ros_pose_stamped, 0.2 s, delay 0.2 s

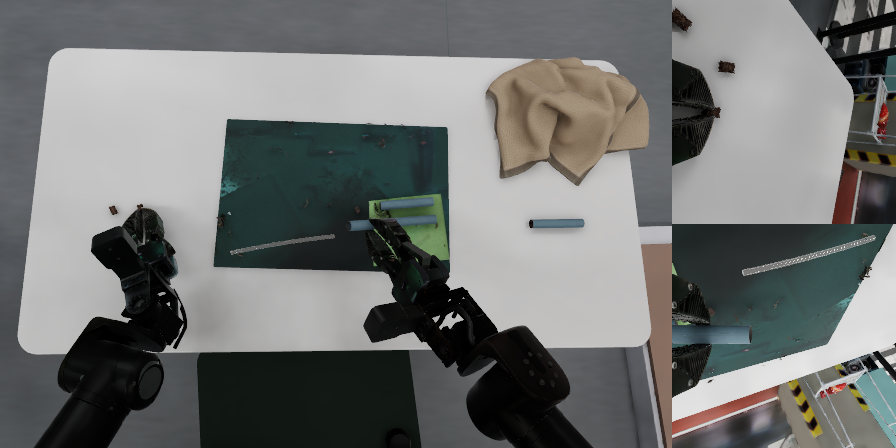R 427 -153 85, 77 37 -52, 63 -29 72, 17. L 503 270 13, 78 26 -57, 32 -95 0, 5. Camera 308 -34 850, 17 -7 -98, -10 -99 5
right_pose: {position: {x: 0.4275, y: -0.1527, z: 0.0850}, orientation: {x: 0.650, y: 0.580, z: 0.471, w: 0.135}}
right_gripper: {position: 0.0174}
left_pose: {position: {x: 0.5030, y: 0.2703, z: 0.0126}, orientation: {x: -0.875, y: -0.145, z: -0.455, w: 0.075}}
left_gripper: {position: 0.0047}

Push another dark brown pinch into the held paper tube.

right_pose: {position: {x: 0.4274, y: -0.1526, z: 0.0850}, orientation: {x: 0.651, y: 0.580, z: 0.471, w: 0.135}}
right_gripper: {position: 0.0106}
left_pose: {position: {x: 0.5016, y: 0.2670, z: 0.0254}, orientation: {x: -0.876, y: -0.133, z: -0.457, w: 0.074}}
left_gripper: {position: 0.0003}
